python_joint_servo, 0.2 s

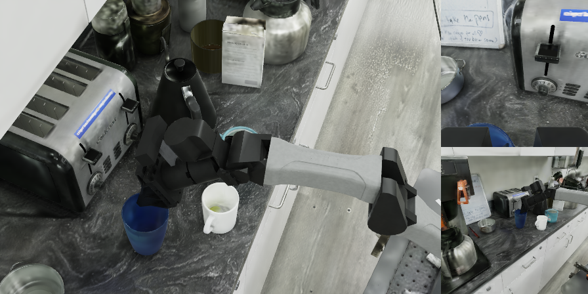R joints 19 143 144 -33 -5 5, 614 236 102, 77 36 -53, 36 -93 -11, 10. Camera 194 686 1072, 30 -52 -80, -86 -51 1
arm.servo_j([0.340, 2.496, 2.514, -0.576, -0.087, 0.079])
arm.gripper.move(0.010)

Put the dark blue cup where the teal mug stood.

arm.servo_j([0.339, 2.427, 2.458, -0.598, -0.080, 0.081])
arm.gripper.move(0.000)
